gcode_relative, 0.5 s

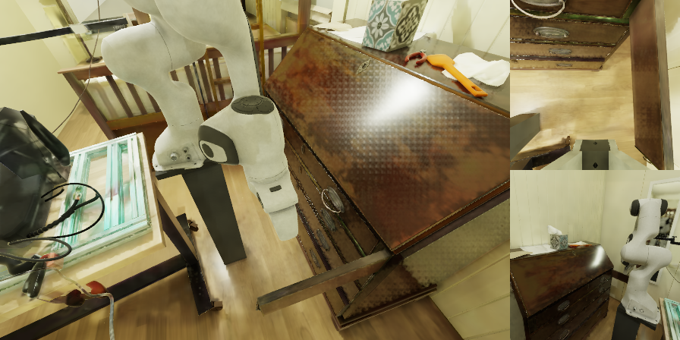R 162 -375 327, 7 -16 -98, -4 -99 16, 0. Camera 64 -644 772, 15 70 -70, 95 -30 -9

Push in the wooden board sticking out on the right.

G91 G1 X-96.9 Y-74.5 Z-37.2 A-5.7 B-6.0 C0.9 S0.0
